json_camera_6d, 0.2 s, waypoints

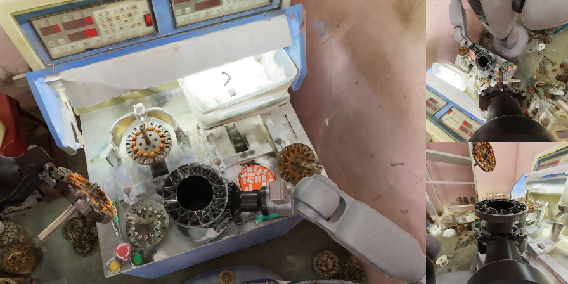R -50 152 760, -94 9 33, 6 -90 43, 93. L -220 71 451, 7 24 97, -69 72 -13, 13. Camera 832, 0 -43 -90
{"right": {"position": [-0.050, 0.152, 0.760], "rotation": [-0.337, -0.420, -0.843, 0.060, -0.903, 0.426], "gripper": 0.093}, "left": {"position": [-0.220, 0.071, 0.451], "rotation": [0.724, 0.654, -0.220, -0.686, 0.716, -0.129], "gripper": 0.013}}

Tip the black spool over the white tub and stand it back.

{"right": {"position": [-0.050, 0.152, 0.760], "rotation": [-0.338, -0.419, -0.843, 0.060, -0.903, 0.425], "gripper": 0.056}, "left": {"position": [-0.220, 0.071, 0.450], "rotation": [0.724, 0.654, -0.219, -0.686, 0.716, -0.129], "gripper": 0.000}}
